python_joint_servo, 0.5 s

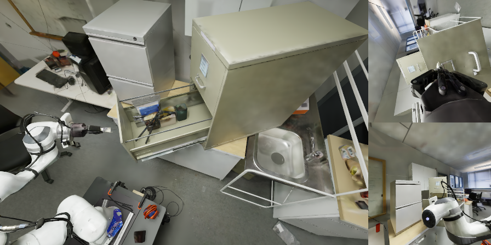R joints -8 -36 53 -140 -52 98 41, 393 89 506, 49 -85 -19, 21 33 -92, 0. Camera 158 -443 1224, 51 21 -83, 38 -92 0
arm.servo_j([-0.145, -0.635, 0.917, -2.436, -0.906, 1.714, 0.718])
arm.gripper.move(0.000)

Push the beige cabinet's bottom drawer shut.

arm.servo_j([-0.145, -0.663, 0.862, -2.443, -0.955, 1.893, 0.847])
